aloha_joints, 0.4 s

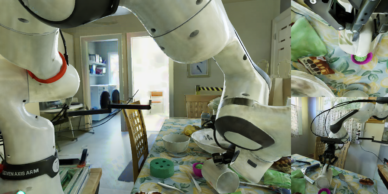R joints -58 52 51 -115 17 132 58, 556 90 97, -7 82 -57, -100 -9 -1, 18. Camera 269 -479 375, 7 99 -9, 100 -7 -3
[-1.005, 0.905, 0.899, -2.009, 0.293, 2.298, 1.011, 0.22]

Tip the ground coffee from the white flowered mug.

[-0.944, 0.745, 0.893, -2.096, 0.205, 2.416, 1.158, 0.35]
